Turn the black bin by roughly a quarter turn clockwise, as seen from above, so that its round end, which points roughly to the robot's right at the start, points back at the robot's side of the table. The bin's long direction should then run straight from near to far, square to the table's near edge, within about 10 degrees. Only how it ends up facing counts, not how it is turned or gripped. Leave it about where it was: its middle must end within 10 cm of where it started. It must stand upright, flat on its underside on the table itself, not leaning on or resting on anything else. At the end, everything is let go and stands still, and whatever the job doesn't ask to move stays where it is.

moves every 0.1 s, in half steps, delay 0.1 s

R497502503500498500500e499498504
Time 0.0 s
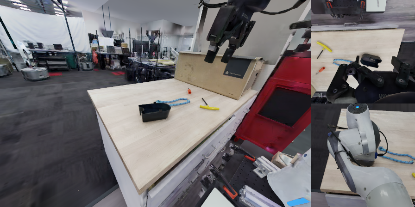C528 R541505332491599514419501442088e650442261

R486506509500490500500e490490516
R474512519500478497500e481480532
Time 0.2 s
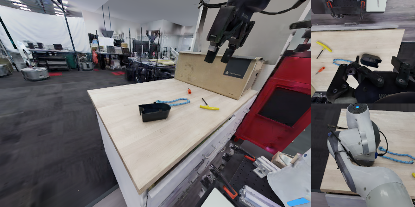C528 R540506333491599513422502437088e649441263

R460520528500470497500e469472550
R448528536500462497500e457468562
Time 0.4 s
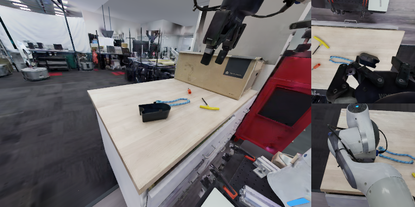C528 R537508335491599512428502431088e647439266

R441538541500456497500e451468569
R437548545500452494500e439470575
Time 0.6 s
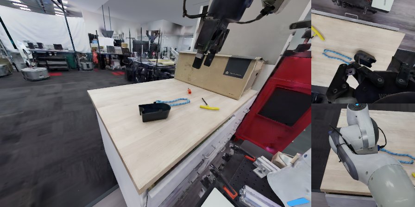C528 R529513340491599511445504417088e640435275

R432558548503448494500e428474578
R430568547503446494500e422482578
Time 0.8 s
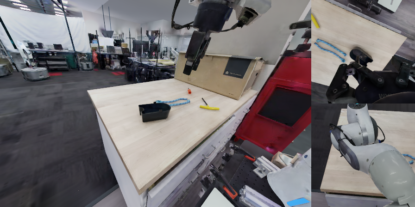C528 R524518344491599510458505409088e634433281

R433578544504446493500e420490575
R436584544504446493500e415498571
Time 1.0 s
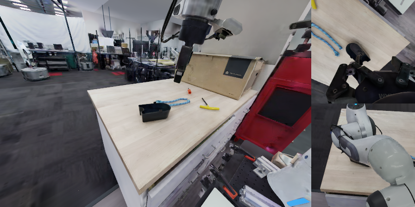C528 R517527348492599509478507403088e626432289

R440588539504448493500e414506564
R448588536504450493500e416512556
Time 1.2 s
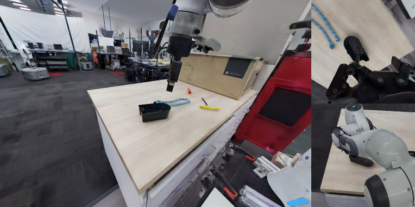C528 R509539353493599509504509400088e615432297

R455584532505454491500e425516547
R462576525506460494500e433518538
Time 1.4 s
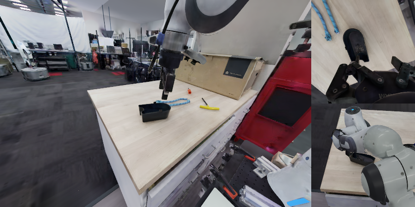C528 R506546356494599510517510402088e609434301

R471564519506468494500e445518528
R482546513504476496500e461514518
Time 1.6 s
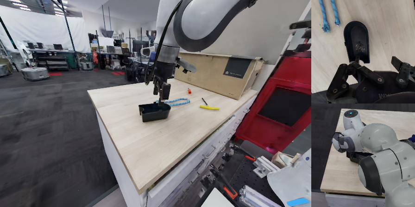C528 R503553357495599511529512405088e603435304

R489524509503486497500e478508509
R494506506e492502503
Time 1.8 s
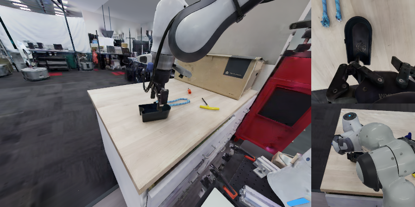C528 R502557358496599511535512407088e600436305

R500498503
hold
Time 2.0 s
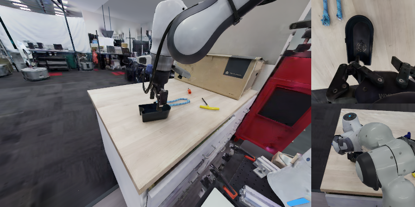C528 R502557358496599511535512407088e599437306

hold
hold
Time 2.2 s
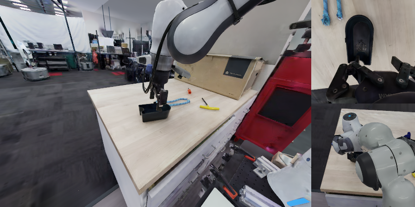C528 R502556358496599512535512407088e599437305

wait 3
R509510505500500500480
R517520511500500500480
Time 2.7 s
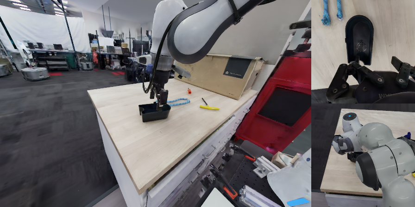C528 R502557359496599511535512407085e600437306

R522536515500500500470
R522544515500500500481
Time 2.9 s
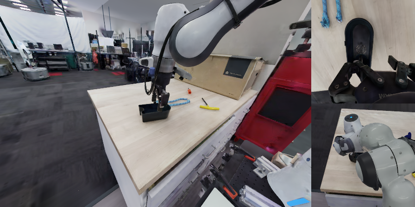C528 R505560360496599511535512407065e599437306

R513550512500500500481
R507552513500500503491
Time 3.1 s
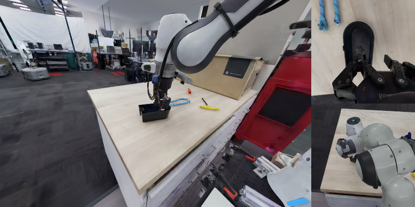C528 R507567362497599511535512407050e597438308

R500546508500500503480
R497540506500500500489
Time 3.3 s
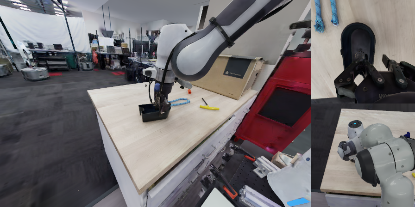C528 R507571362496599511535512407044e595439309

R494526503500500500486
R493518504500500500495
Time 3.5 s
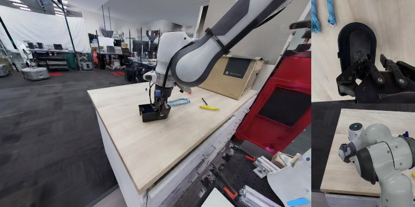C528 R507574362496599511536512407031e593440310

R497510503501502501466
R497502503500502500470
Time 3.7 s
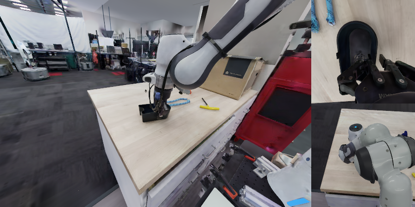C528 R507575363496599511535512407021e593440310

R499498501500500500474
R500498500500500500484
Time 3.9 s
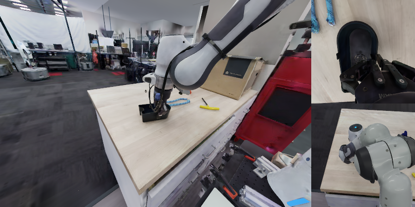C528 R507575363496599512535512407005e593440310

R500498500500500500494
R500498500500500500495
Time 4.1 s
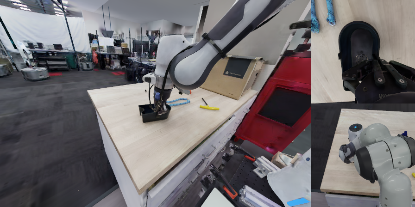C528 R507575363496599512535512407005e593440310

R500484500500500500495
R500470500500500500495
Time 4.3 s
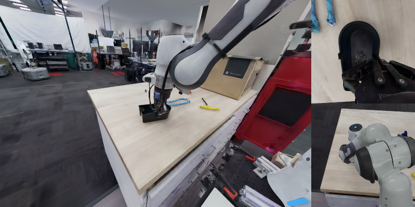C528 R507574363496599512535512407005e593440310

R500456500
R499454499
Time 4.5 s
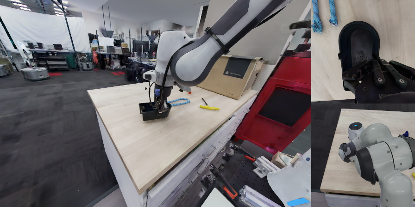C528 R507569363496599512535513407005e596439309

R499474499
R499492499
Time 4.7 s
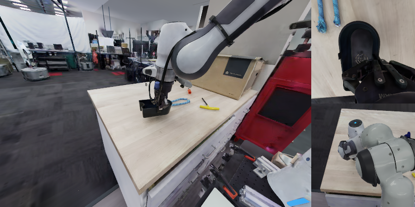C528 R507565363496599512535512407005e597438308

R497504500
R496502502
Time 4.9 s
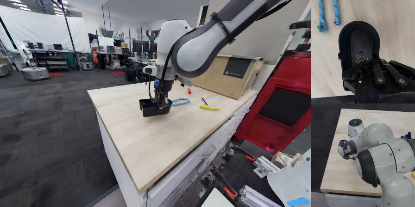C528 R507566363496599512535512407005e597438308

hold
hold
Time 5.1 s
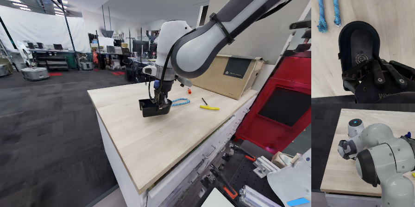C528 R507566363496599512535512407005e597438308

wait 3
R496500499500510500495
R493500499500520500495
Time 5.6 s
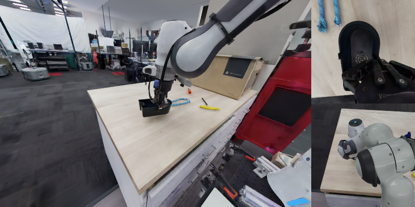C528 R507566363496599511532512406005e597438308

R489500497500530500495
R487500499500534500495
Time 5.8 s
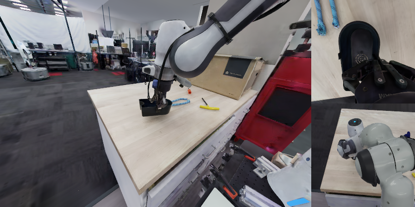C528 R505566362497599511522512403005e596438308

R487498502501536499495
R487498505501538499495
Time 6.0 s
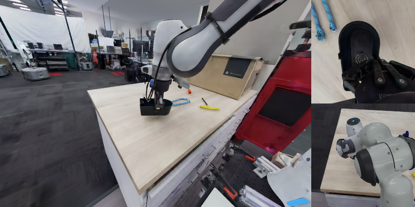C528 R504566362498599511508511401005e595439308

R486500503501536499495
R487500505501536499495
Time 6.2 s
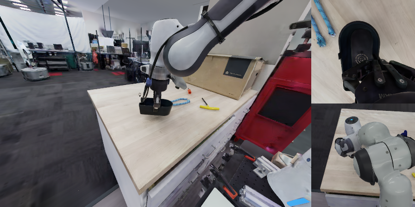C528 R502566363500599511494511401005e593440309

R487500505501538499495
R487498507501536499495
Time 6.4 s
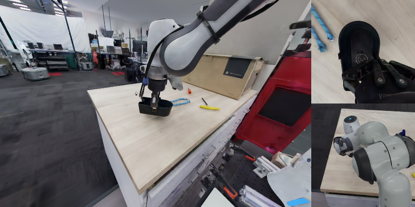C528 R501566363502599511477512403005e591441309

R487500507501536499495
R487500507501538499495
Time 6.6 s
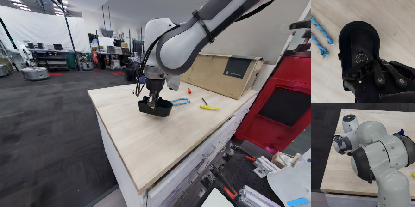C528 R500566364504599511467512406005e589442309

R487504507501536499495
R489508509501536499495
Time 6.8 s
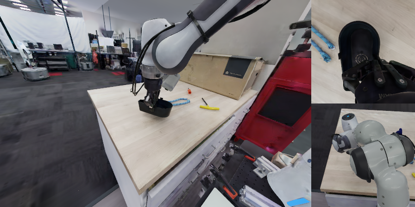C528 R498566364505599511454512412005e587443310

R490514510500538500495
R490518510500538500495
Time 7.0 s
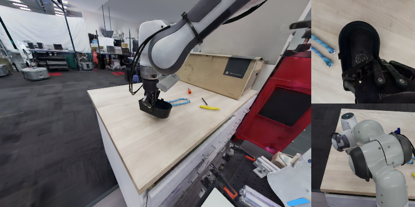C528 R497568365507599510442512419005e585444310

R492518509500532497495
R493518507500526497495
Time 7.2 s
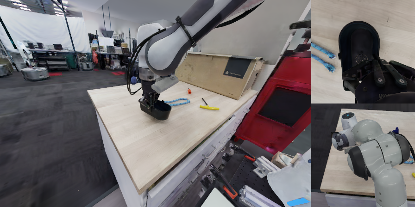C528 R496570366508599509432512427005e583446311

R494510506500518500495
R499508504501510501495
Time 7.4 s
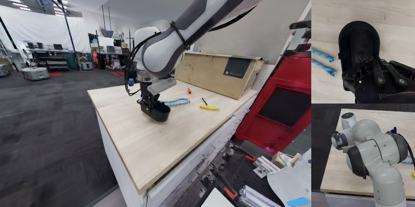C528 R496572367509599508427512432005e581447312

R499510504503508500495
R500514503501508499495
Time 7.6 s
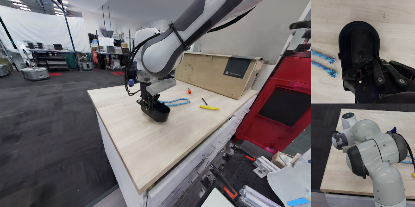C528 R496572367509599508426512434004e580448312

R499514504
R499510504
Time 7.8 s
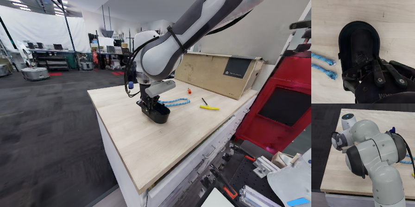C528 R495574367510599508424512436004e579448312

R500506500
hold
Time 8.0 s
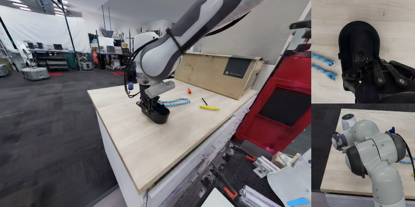C528 R495575368510599508424512436004e579449312

hold
hold
R500502500500502500540
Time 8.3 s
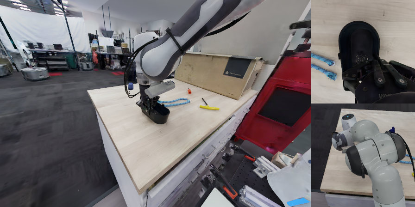C528 R495575368510599508424512436004e579449312

R500502500500502500540
R500500500500500500540
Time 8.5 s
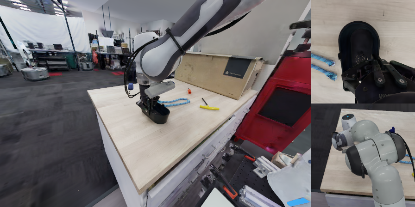C528 R495575367510599507424512436016e579449312

R500496500501500501540
R500476500500500500540
